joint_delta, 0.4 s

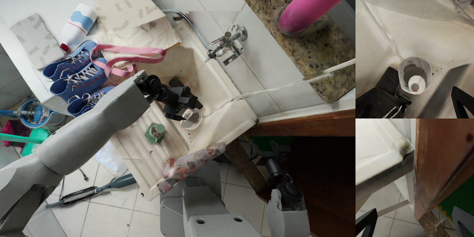R joints 39 -3 -4 138 -5 -48 -1, 360 -254 273, 78 -3 -62, -2 -100 2, 89. L joints 66 51 -86 -95 32 8 63, 517 80 317, -25 -65 -72, -94 35 0, 88. Camera 410 147 933, 11 -5 -99, -3 -100 4

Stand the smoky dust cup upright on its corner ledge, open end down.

L488493495505496488489501
